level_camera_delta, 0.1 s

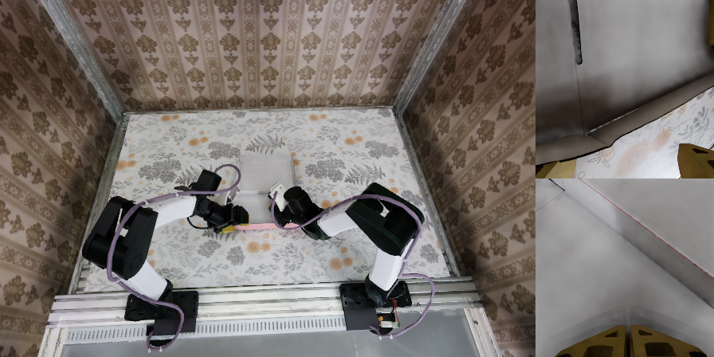R 32 920 448, -55 64 54, 70 0 71, 0. L -79 897 368, 63 78 -3, 78 -63 7, 52. Camera 935, 1 86 52, 100 -1 0

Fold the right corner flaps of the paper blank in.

R512519489492500493500 L487469537506500500501
